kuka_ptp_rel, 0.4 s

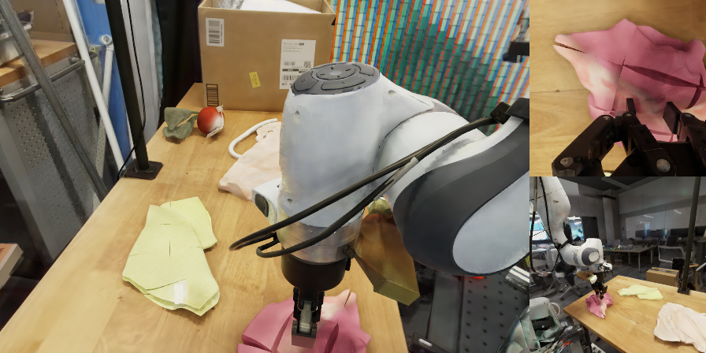R joints 16 4 16 -148 0 151 15, 369 237 57, -3 1 -100, -29 96 2, 34. Camera 296 519 496, 37 -74 -56, -88 -47 4

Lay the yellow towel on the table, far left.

PTP_REL {A1 -0.01, A2 -0.03, A3 0.08, A4 0.04, A5 -0.02, A6 -0.08, A7 0.12}
GRIP(66.3)
